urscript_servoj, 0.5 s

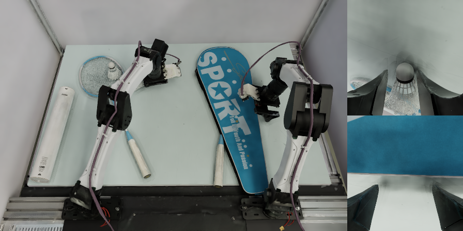R joints -8 123 91 -63 -15 -97, 386 -345 19, -3 26 -96, 100 -1 -4, 84. L joints -22 154 143 -61 -10 58, 546 142 22, 36 4 -93, -91 -19 -36, 42. Camera -183 3 947, 51 2 -86, 0 -100 -2
servoj([-0.1328, 2.1388, 1.5841, -1.0932, -0.2579, -1.6983]) # right
rq_move(6) # right
servoj([-0.3904, 2.6851, 2.4947, -1.0568, -0.1734, 1.0050]) # left
rq_move(131) # left

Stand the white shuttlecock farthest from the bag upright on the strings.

servoj([-0.1285, 2.1388, 1.5839, -1.0798, -0.2579, -1.6945]) # right
servoj([-0.3853, 2.6942, 2.4814, -1.0524, -0.1690, 1.0046]) # left
rq_move(213) # left
